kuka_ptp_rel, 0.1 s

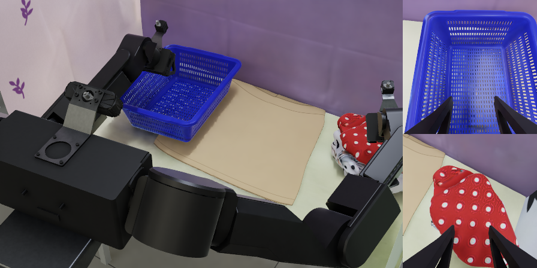R joints -47 37 3 -56 -33 38 65, 723 -449 168, 65 15 -75, 34 -93 11, 45. L joints 47 -9 -21 75 21 17 -76, 752 162 163, 63 -10 -77, -6 -99 9, 53. Torso joints 100. Base. Camera -347 -442 1027, 68 30 -66, 41 -91 0

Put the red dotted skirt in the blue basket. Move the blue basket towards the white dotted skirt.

R: GRIP(46.0)
L: PTP_REL {A1 -0.03, A2 -1.27, A3 1.81, A4 -0.01, A5 2.23, A6 -1.26, A7 0.11}
L: GRIP(54.4)
